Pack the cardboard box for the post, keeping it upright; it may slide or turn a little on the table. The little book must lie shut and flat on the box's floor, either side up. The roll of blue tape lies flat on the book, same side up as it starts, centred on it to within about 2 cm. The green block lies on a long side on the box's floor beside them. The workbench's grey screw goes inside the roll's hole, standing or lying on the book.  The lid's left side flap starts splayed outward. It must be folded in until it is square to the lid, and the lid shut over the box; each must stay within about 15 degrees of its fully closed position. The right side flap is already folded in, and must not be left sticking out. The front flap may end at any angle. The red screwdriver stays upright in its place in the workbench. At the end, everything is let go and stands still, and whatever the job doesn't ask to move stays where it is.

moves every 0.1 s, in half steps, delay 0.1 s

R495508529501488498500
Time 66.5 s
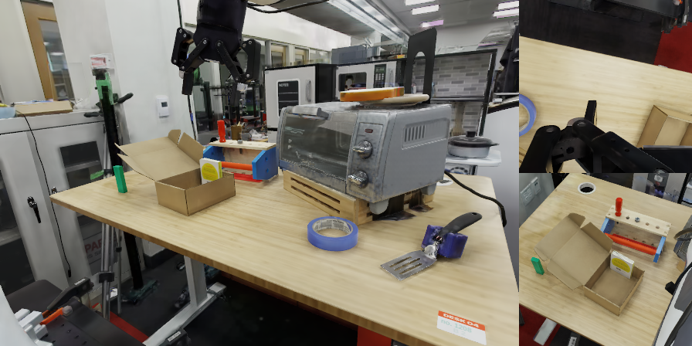C517 R481505376475597501410476536084e408418300

R487518556503476495500
R490518555503478495500
R487524570503472495490
R487526579505468494490
R489524580505468494491
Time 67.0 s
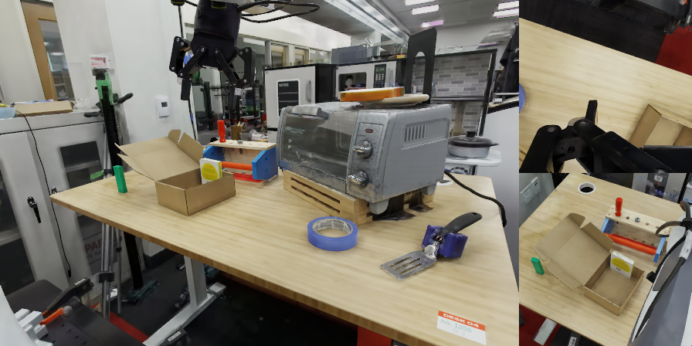C517 R479508383477597499406478525079e410417302

R487526589505466494494
R486526596505464494494
R487526589507466495495
R486526591507464495494
R487528594507462495494
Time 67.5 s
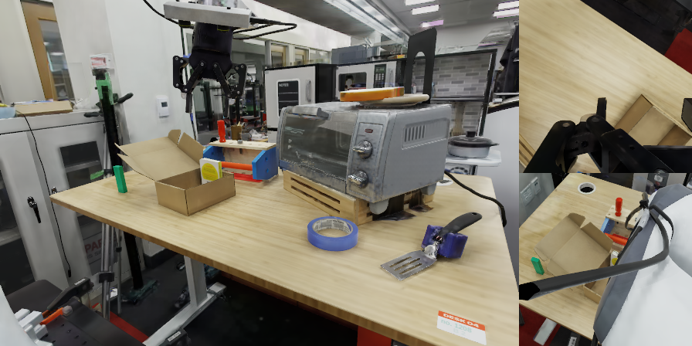C517 R476513398482598497402482504068e414417310

R487526588504466496495
R485526593504464496495
R485528597504462496495
R486526591506466496495
R487528594507464495494
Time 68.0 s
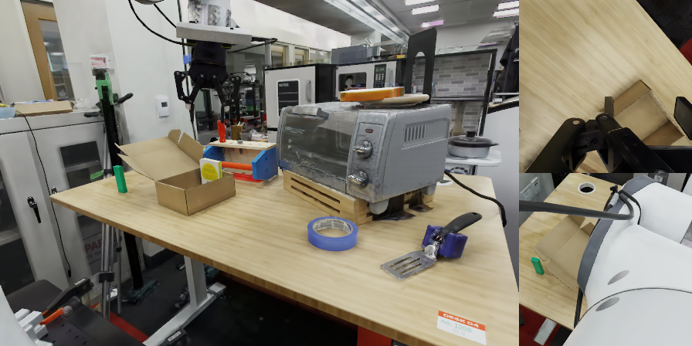C517 R473517413487599496403487481056e417417320

R486530596507462495494
R487528589506466496494
R485528593504464496493
R483530597505462494495
R486528591505464494495
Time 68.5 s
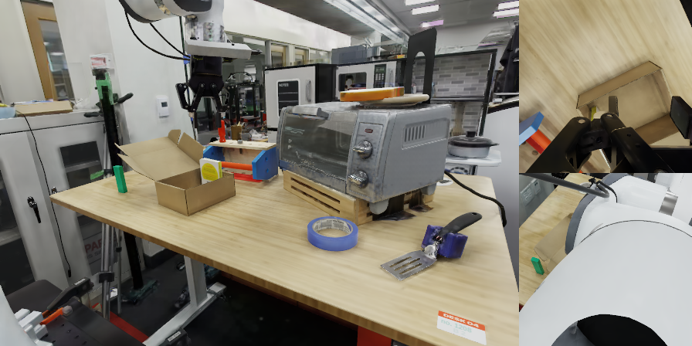C517 R470522428492600496409491460047e419418331

R485530593505464494500
R487530594505462494500
R490528587505464494500
R489534589505466494500
R490540591504466493500
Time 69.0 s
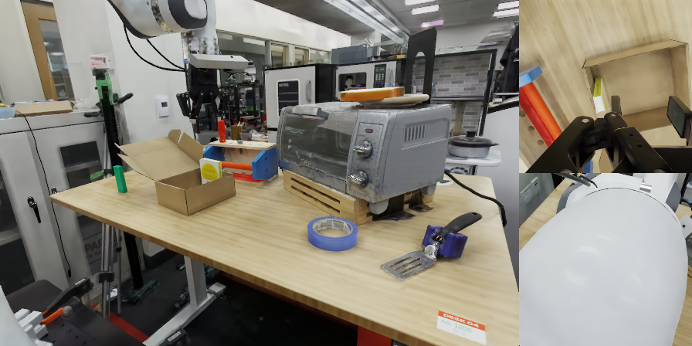C517 R466527443496600498419496441045e421421341

R489542589504468493500
R495534569503476495500
R497538555502482496500
R502538541502488496500
R503538535502492496500
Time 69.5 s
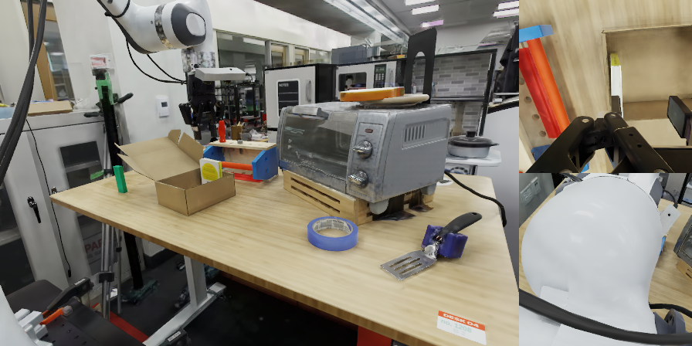C517 R464533456498600499429498430045e422426351

R501536530502494496500
R498532526501494498500
R497526523
R498522521
R499520520
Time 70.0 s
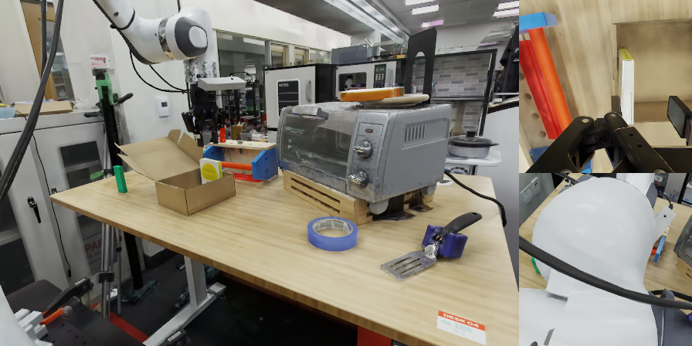C517 R464539460499600499430499428045e423428356

R497520519
R497520519
R496516516
R498512513
R497508510
